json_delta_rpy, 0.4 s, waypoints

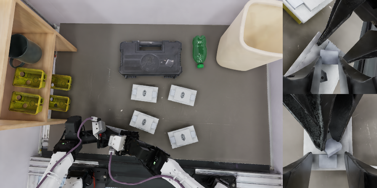R 191 132 66, 16 81 -57, 98 -19 1, 50. L 200 159 76, 15 -93 -33, -81 -31 50, 26. Camera 314 -1 861, 11 6 -99, 4 -100 -6

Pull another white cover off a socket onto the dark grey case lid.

{"right": {"position": {"x": -6.3, "y": -13.8, "z": -18.2}, "rotation": {"roll": -4.5, "pitch": 2.3, "yaw": -0.2}, "grip": 0.00}, "left": {"position": {"x": -10.1, "y": 9.3, "z": -26.6}, "rotation": {"roll": 5.7, "pitch": 3.5, "yaw": 1.2}, "grip": 0.00}}
